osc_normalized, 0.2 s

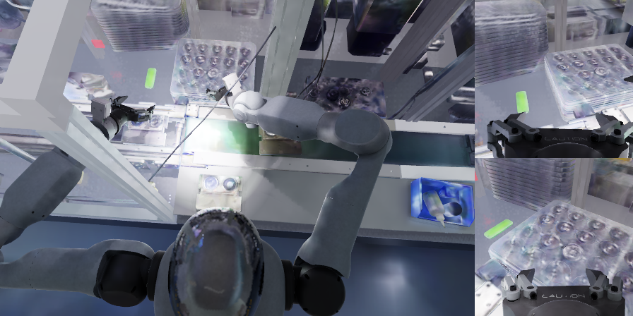R 671 83 66, 66 41 -63, 56 -83 4, 77. L 541 326 137, 78 -21 -59, -27 -96 -2, 101. Camera 23 -21 1061, 34 1 -94, 6 -100 2

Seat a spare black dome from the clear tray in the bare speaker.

[0.160, 0.028, -0.070, 0.030, 0.044, -0.240, -0.54, 0.000, 0.000, 0.000, 0.000, 0.000, 0.000, -1.00]
